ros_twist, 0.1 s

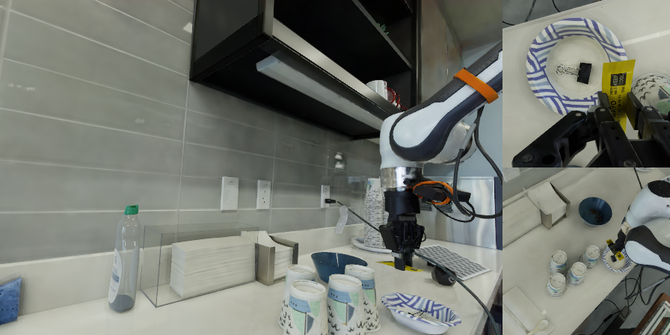R 432 -121 133, -4 1 -100, 24 97 0, 23. Camera 232 524 283, 76 -65 8, -65 -76 6

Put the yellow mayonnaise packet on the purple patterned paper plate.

twist: {linear: {x: -0.036, y: -0.041, z: -0.094}, angular: {x: -0.01, y: -0.01, z: -0.04}}
gripper: {position: 0.000}
